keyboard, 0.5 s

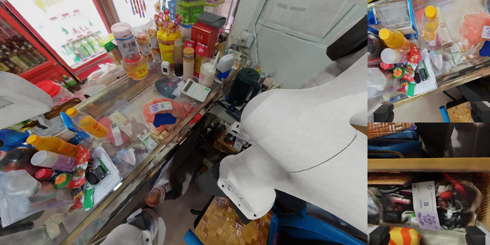R 393 776 295, 16 99 3, -81 11 58, 78. L -355 239 103, 1 100 -1, 86 -1 51, 78. Camera 600, 0 88 48, 100 0 0

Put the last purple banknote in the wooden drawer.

R> a68 r88 w28 e5 j1
